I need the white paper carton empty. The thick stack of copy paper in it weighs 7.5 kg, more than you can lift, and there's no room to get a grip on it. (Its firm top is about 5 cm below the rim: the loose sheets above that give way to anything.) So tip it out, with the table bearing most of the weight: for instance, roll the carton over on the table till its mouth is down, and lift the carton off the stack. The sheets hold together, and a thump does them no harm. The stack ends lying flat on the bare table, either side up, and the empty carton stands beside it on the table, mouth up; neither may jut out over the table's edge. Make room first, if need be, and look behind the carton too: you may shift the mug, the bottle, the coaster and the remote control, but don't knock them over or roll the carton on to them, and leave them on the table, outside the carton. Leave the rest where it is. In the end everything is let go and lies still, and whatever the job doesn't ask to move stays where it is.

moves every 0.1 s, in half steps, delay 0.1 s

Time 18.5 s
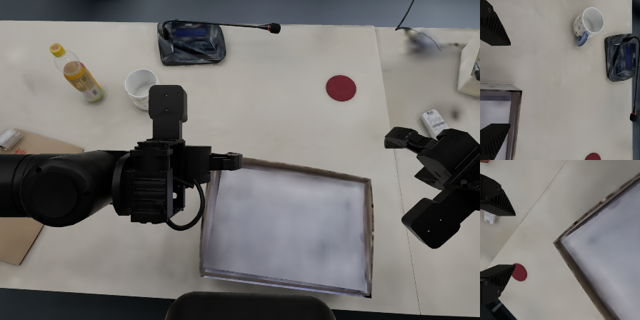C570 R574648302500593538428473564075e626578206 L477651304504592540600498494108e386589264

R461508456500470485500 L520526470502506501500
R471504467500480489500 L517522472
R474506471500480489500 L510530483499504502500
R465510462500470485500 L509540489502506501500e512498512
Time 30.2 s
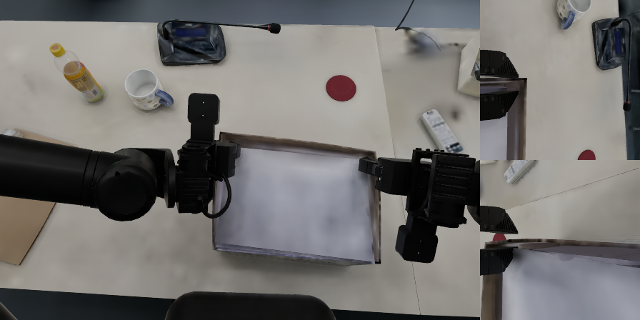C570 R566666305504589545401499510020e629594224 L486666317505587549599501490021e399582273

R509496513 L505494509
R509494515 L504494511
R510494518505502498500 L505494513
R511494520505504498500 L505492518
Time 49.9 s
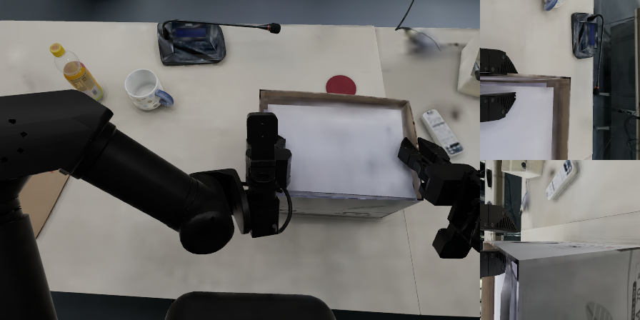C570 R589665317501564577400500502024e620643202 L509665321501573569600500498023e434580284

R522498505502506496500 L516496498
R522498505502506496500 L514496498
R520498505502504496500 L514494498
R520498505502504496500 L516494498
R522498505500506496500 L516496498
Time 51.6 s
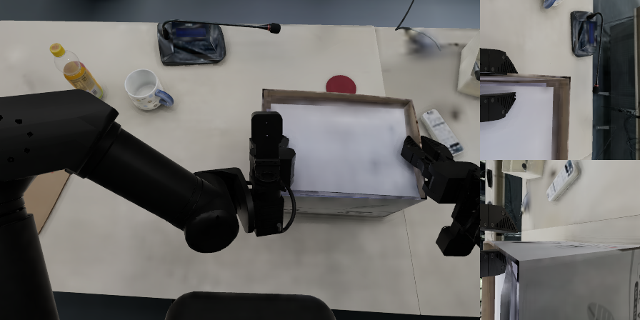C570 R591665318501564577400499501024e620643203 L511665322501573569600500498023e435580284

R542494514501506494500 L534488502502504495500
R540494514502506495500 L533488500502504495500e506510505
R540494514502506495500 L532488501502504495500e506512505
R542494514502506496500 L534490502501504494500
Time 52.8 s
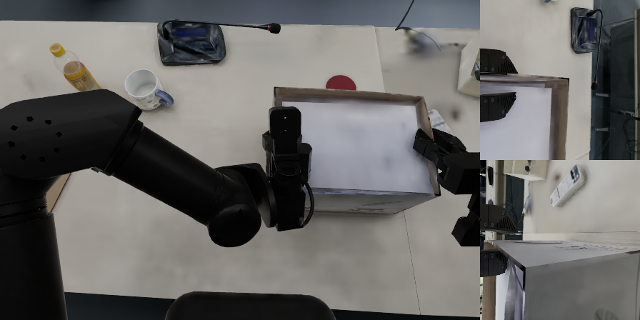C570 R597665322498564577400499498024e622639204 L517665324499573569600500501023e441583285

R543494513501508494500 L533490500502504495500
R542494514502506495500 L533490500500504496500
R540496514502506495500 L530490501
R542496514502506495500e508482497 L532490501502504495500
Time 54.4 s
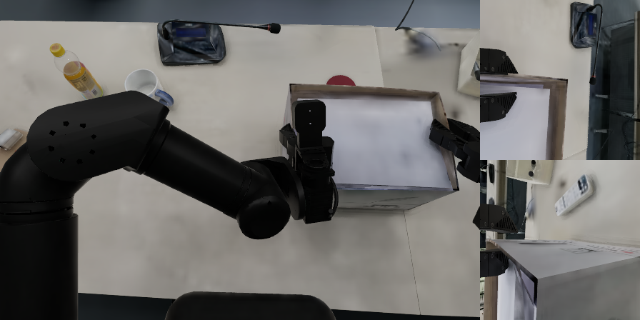C570 R606665328496564577400500495024e625634206 L526665327497573569600500504024e449587286

R541496512502504495500 L529492498
R543496513502506495500 L531492499501504494500
R543496513501506494500 L531492499501504494500
R541498512501506494500 L529492498
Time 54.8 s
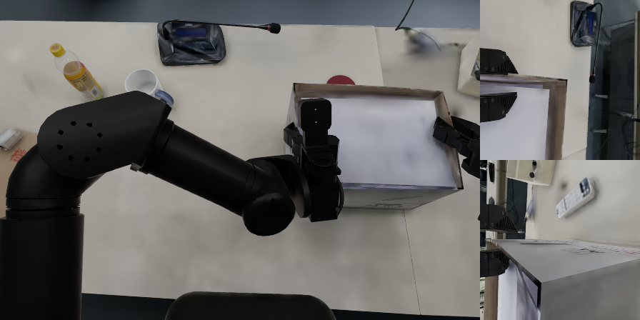C570 R608665329495564577400500494024e625633206 L528665327497573569600500505024e449591287

R533498509502506496500 L521494496
R526500505502506496500 L517496497501502498500
R520502505502504496500 L510500498
R514502502499502497500 L503502497499500497500
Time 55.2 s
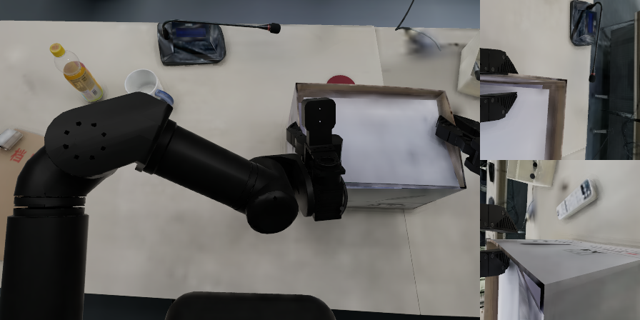C570 R610665330495564577400500494024e625632207 L530665327496573569600500505024e449594287

R511502500 L502502496e503488497
R513502501 L503502497e503488497
R513502501 L503500497
R513502501 L503502497
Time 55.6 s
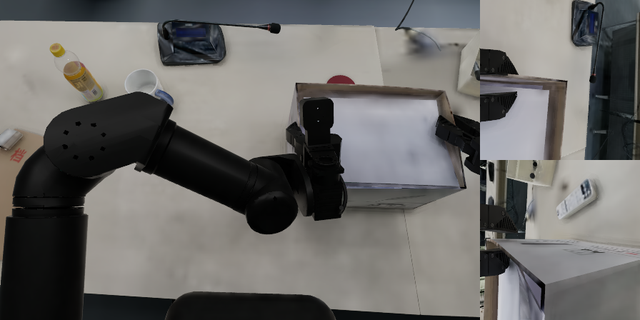C570 R610665330495564577400500494023e626632207 L529665327496573568600499506022e449594287

R513502501 L504502495
R513502501 L506500496
R513502501 L505500498
R513502501 L503500497
R513502501 L503500497
R513502501 L505500498
R513502501 L503500497
R513502501 L503500497
R513502501 L503500497
R513502501 L503500497
R508502501501506498514 L502490495500502500522
R501500503501508498513 L501482492500504500522
R493500501501508498509 L492458490500504500517
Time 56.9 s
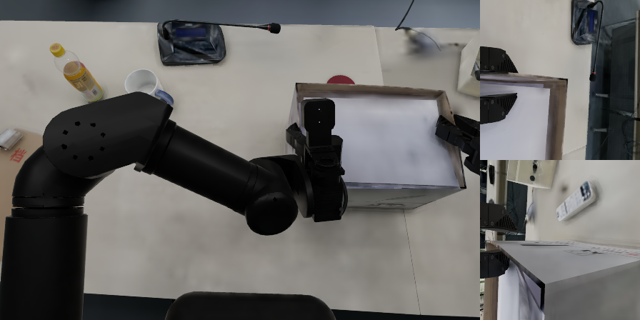C570 R611665330498564577400501497030e625632207 L531664326498573569600499504032e449592287

R482498501500504500500 L478440490500504500507e469446490
R487500499 L486440487501512498500e464442488
R494498495 L498448486500518500500
R495498487500502500500 L505470480497526501500
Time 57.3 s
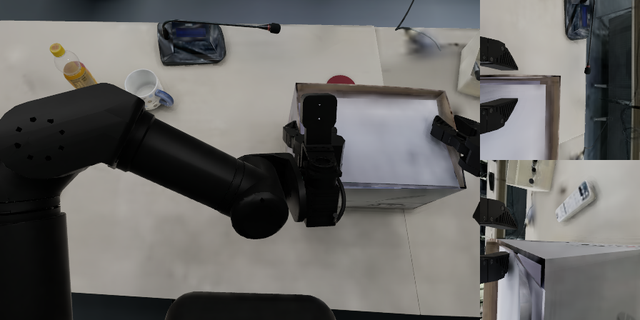C570 R609665330501564577400501500035e625633207 L530654323505573568600498495044e443585286

R496500480 L516480479496532500500
R495504476 L514486478493534501500
R497502472499502502500 L515484481494534499500
R497502472 L515484482496534500500
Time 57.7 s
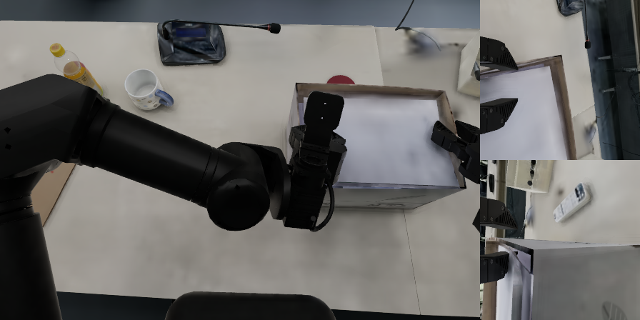C570 R609665326502564577400501501035e624636205 L535651317522576561595497469044e435581284

R496502474 L516488479497534501500
R498502475500502500500 L516486483498532499500
R497502477e495498472 L517488486499534497500e470510499
R497502483e500492476 L517490488502532496500e471518502
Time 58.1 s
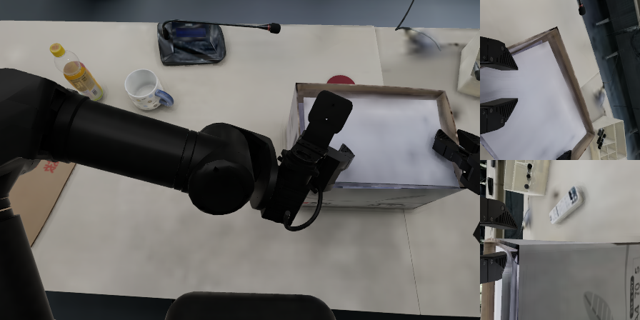C570 R609665321503564577400501503035e622638201 L540649310538577551583496444044e429579283

R498504486 L518498484500532496500
R496500494 L522500481501534494500
R497500497 L521500488503532493500
L519504487505532494500
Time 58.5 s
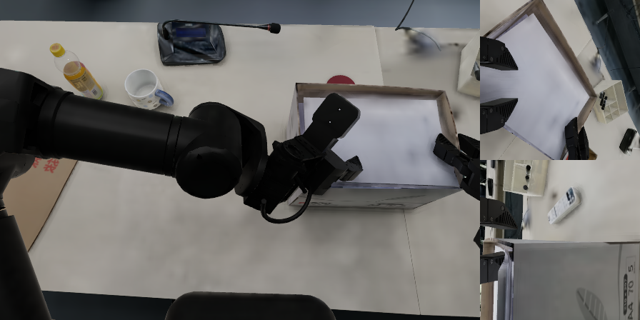C570 R609665319503564577400501503035e622637198 L546648305554574539564494423044e425582283

L519506487505532494500
R496502498 L520508489506530492500e490532508
R496502498e504490491 L521510488506530492500e491538511
Re504488491 L523510484504532491500
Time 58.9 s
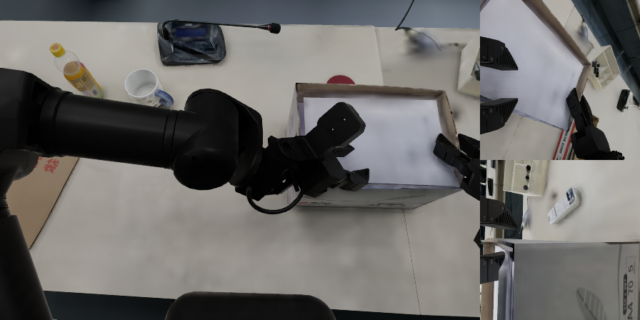C570 R609665319503564577400501503035e622637198 L552649300567569526541495409044e424585284

L524506487505532489500
L525510489504530491500
L525514489506530492500
L529516489506526492500
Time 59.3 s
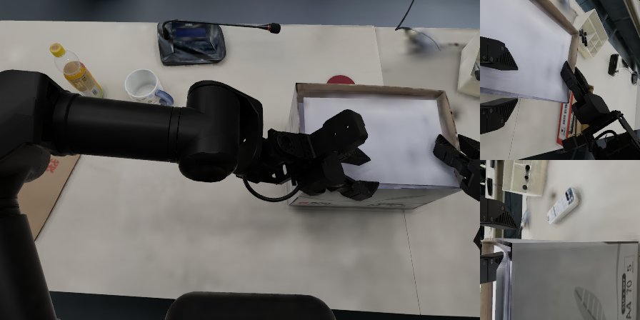C570 R609665318503565576400501503035e622636197 L557650295576564512518496402044e424590286

L528520491503522493500
L532528492502516496500e526540512
L533532500502510496500e530544511
L538534499499506497500
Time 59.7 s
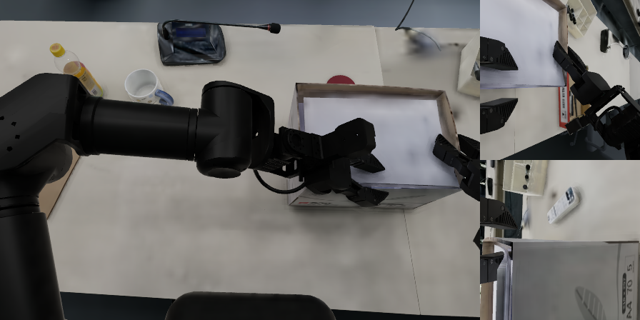C570 R608665318503564576400501503035e623636197 L565654291580559498498500400044e430596288

L535534505
L524528506
L517524510
L515522511e512530503
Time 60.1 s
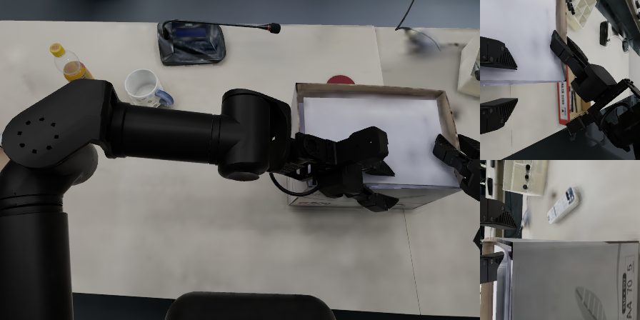C570 R608665318503564576400501503035e623636197 L571660290581559496495499400044e436601289

L515520507e510532502
L513512506
L512510508
L507510510
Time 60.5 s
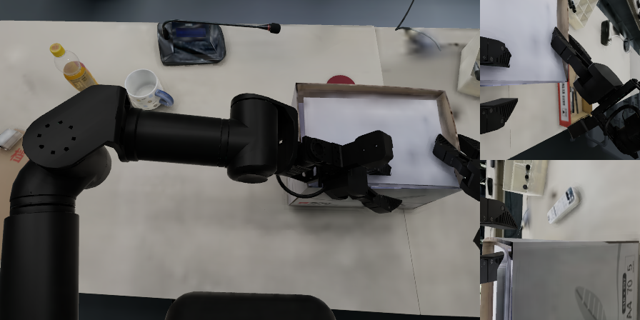C570 R608665318503564576400501503035e623636197 L574663290581559496495499400044e439605289

L507512510
L507514510
L507512508e504524500
L502508510e500520500
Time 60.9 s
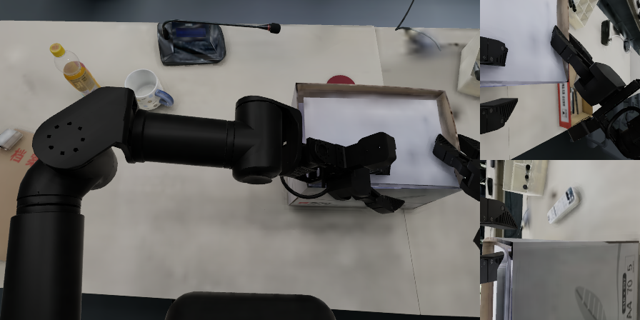C570 R608665318503564576400501503035e623636197 L576665290581559496495499400044e441607289

L501502507
L500500509
L500500509
L499500508
L498502510
L499502508
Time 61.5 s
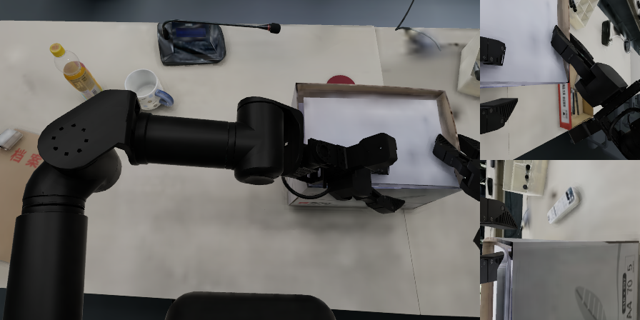C570 R608665318503564576400501503035e623636197 L577665290581559496496499400044e441609289

L498502505
L498500504
hold
hold
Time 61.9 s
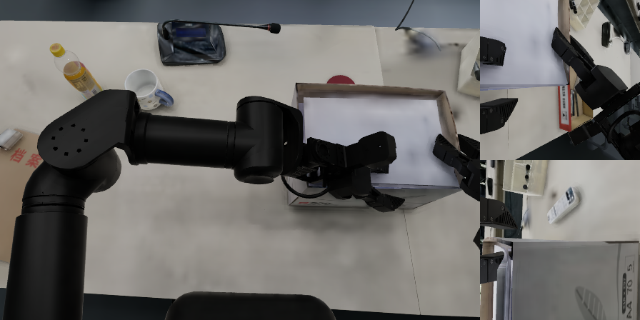C570 R608665318503564576400501503035e623636197 L577665291581559497496499400044e441609289

hold
R498500499500502500465 L498500499501500498460
R495502498501502503465 L498500499501500498460
R495504498499500502475 L499502497500500500466
R498504499500502500494 L501500498500500500485
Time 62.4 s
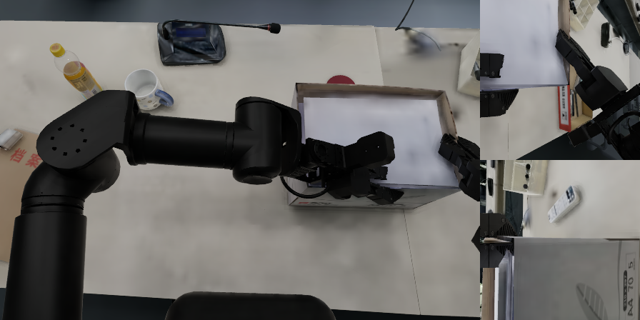C570 R608665318503564577400500503006e622636197 L576665291581558497497500400015e440609289

L500500504502498501494
L500500504502498501494
R497498501 L502494505501500498494
R496490505502498501497 L506486507
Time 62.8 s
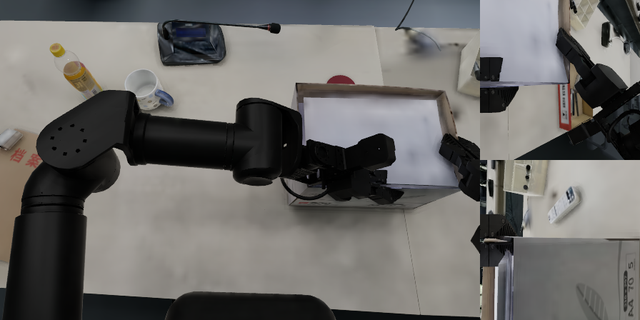C570 R608665318503564577400501504004e622636197 L576665290581559497497499400007e441609289

R495486506504498500497 L508482506502500496494
R494482508 L510476507502500495494e498510499
R493478510506500501497 L512474508503500493494e498512499
R492474512506498501497 L514470508501498492494
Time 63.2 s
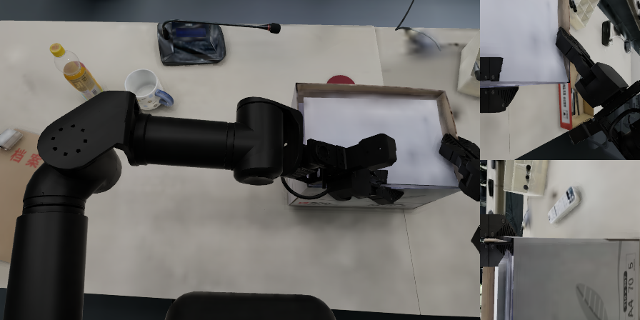C570 R608665318503564577400501504004e622636197 L576665290581559496496500400007e441610289

R492474512506498501497 L512468508501498492494
R491472511507498499497 L509468509501498492494
R486466511507498499497 L505464509502498490494
R482460511506498496497 L501460507501500487494
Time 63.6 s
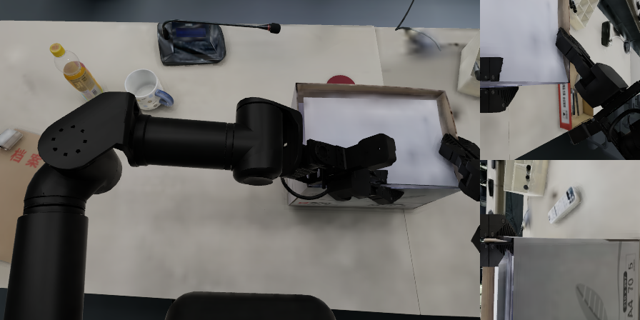C570 R608665318504564577400501504004e623636198 L576665290581559497496500400007e440611289

R476452513508498493497 L497454507501500483494e470518498
R472444514509498491497 L494450508502498481494e466520498
R467440514507498490497 L490448508500498480494
R463436514508498488497 L487446509501500478494
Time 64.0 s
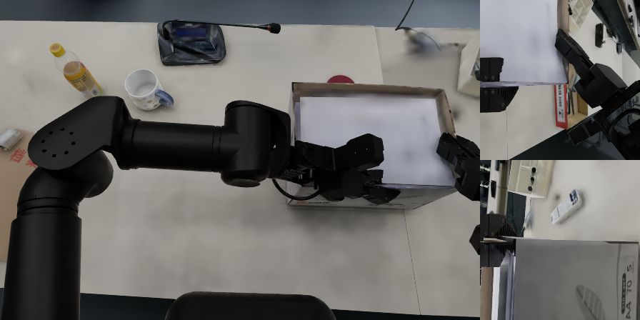C570 R605661318508565576400507504005e624633200 L573663290584554497496500400006e434614289

R458432514508498486497 L481446509501500478495
R453432512507496485497 L477446507502500477494
R449432512507496484497 L473446507502498477494
R447432511507496484497 L471450507500498476494
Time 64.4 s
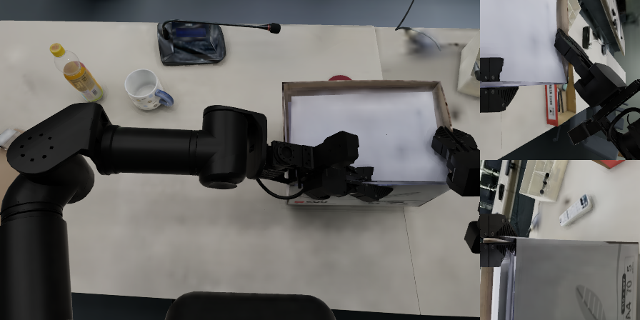C570 R599653318515564575402518504005e628624206 L567658291590544496496500400006e425617287

R446436508507496485497 L469454506500500476495e449532481
R446440508505496485497 L470456504501500478495
R444442508506496483497 L467460505501500478495
R444444508506496483497 L465464504501500478495
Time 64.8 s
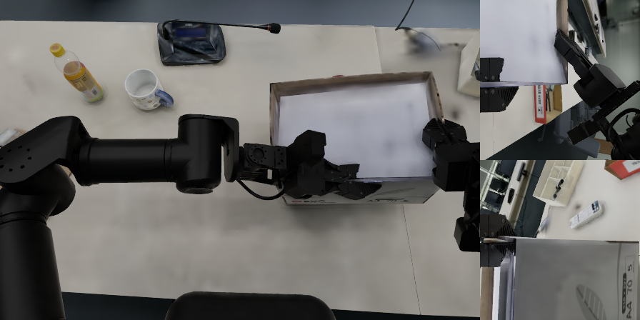C570 R591645318522562575405529504005e630612214 L560653291594533496496500400006e415623284

R442448507504496482497 L465468504498498479495
R442452507504496482497 L465472504500498480495
R440454506504496482497 L463476503500500480495
R438458505503496484497 L462480502499500482495e463534470
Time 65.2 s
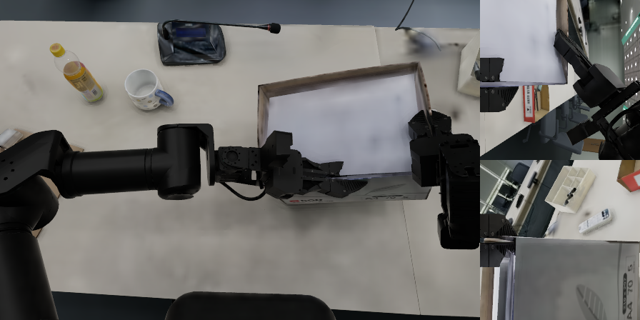C570 R582637319530558575409541504005e629598226 L552649291598520496496500400006e406627279

R438460505503496484497 L461484504499500482495e467536467
R437462504503494484497 L461486504499500482495
R437466504503494484497 L459490503499498482495
R437468504501496483497 L459494503499498482495
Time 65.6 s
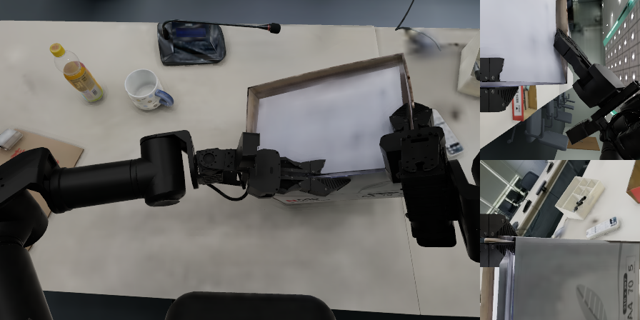C570 R572631319537554575415552505005e623582237 L544646292600508496496501400006e399633273

R435472503501496483497e429398545 L459496503498500484495
R436476502501496483497e420394536 L459500503498500484495
R437478502501496483497 L461502504498498484495
R438482501498496484497 L463506503498498486495
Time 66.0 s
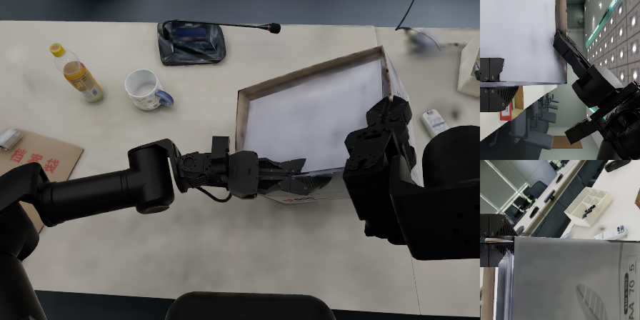C570 R561625320544549575422562505005e610565246 L536644292600495496496501400005e394637267

R458492501498496490496e438438507 L479508504499500493495
R462494501499496493496e435438497 L481510503498500495495
R461494500499496493496 L479510502499500493495
R463496499499496493496 L481510503
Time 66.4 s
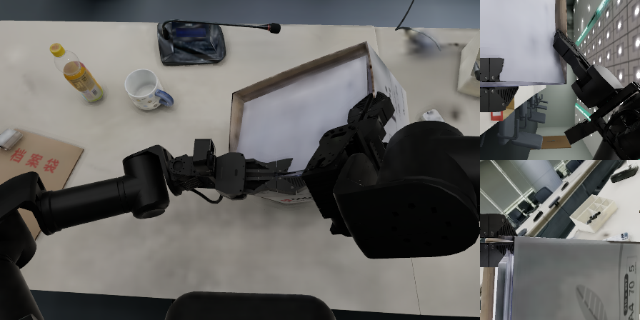C570 R554623320548546575427569504005e597553249 L530643292599486496496500400005e392640264

R468498499498496495496e442458491 L486512502499498497495
R470500499498498495496e437452485 L487512501500498496495e496518485
R472500498 L488512501e498518486
R479502497499496497496 L493512501498500499495
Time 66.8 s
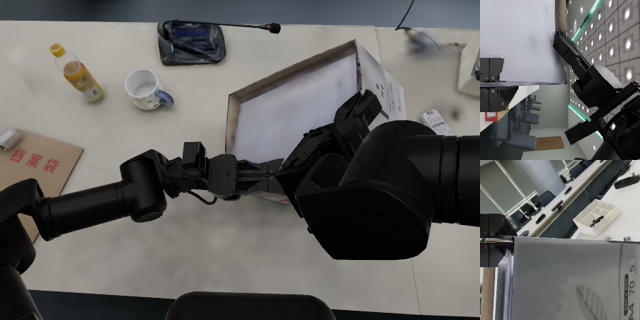C570 R550621321550543575431572504005e586545248 L527643292598482497497501400005e391642262

R479504497e455470482 L493512501
R475504497499498497496e444464479 L491512500499500497496
R477502498 L493512501
R484506497496498498496 L497512501
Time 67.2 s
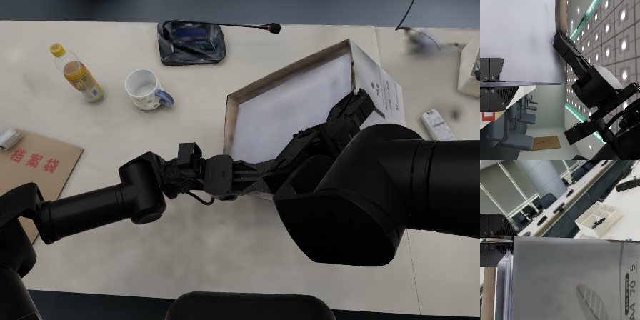C570 R547621321551541575433574505005e578541246 L525643292598479496496501400005e391643260

R486506498e474486488 L497512501
R486506498e476486489 L497512501
R488506497 L500512500
R488506497 L502512501
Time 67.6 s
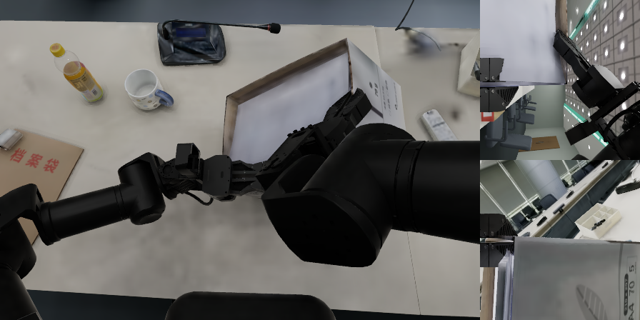C570 R546621321552541575434575504005e575539245 L524643292598478496496501400005e391643260

R490506498 L502512501
R490506498 L502512501
R490506498 L502512501
R490506498 L502512501
R490506498 L502512501
R490506498 L502512501
R490506498 L502512501
R490506498 L502512501
R490506498 L502512501
R490506498 L502512501
R490506498 L502512501499500502540
R490506498 L502512501499500502540
R490508498 L501504498500500500533
R490508498 L502496496501500498514
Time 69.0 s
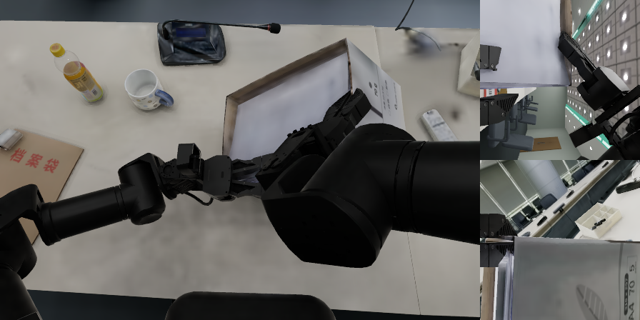C570 R546621321551542575434575504005e574539245 L524645293598480497497500400035e391644260

R490508498
R493508497
R493508497
R493508497
R493508497
R493508497
R493508497 L487502501
R493508497 L473506501
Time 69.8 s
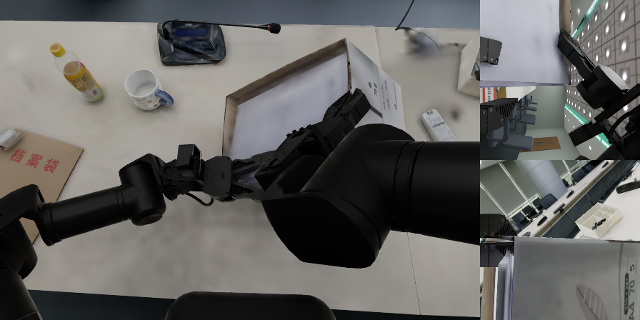C570 R546621321551541575434575504005e574539245 L524645292598479497497500400043e390644259

R493508497 L449514506
R493508497 L434518505
R493508497 L442518507
R493508497 L447512511503500503500
